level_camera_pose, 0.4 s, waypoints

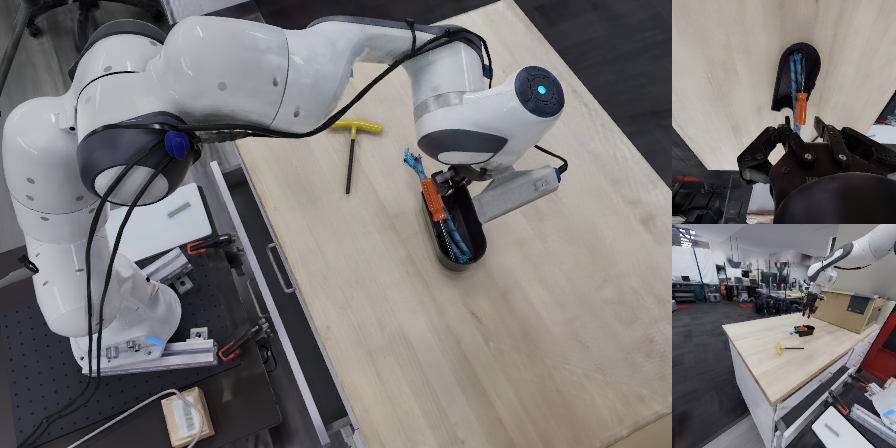R 217 846 493, -8 98 19, -92 0 -40, 48. Camera 1014, 0 90 44, 100 0 0
R554712373492598519408500460048

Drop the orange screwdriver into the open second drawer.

R549732378485591538407500464048
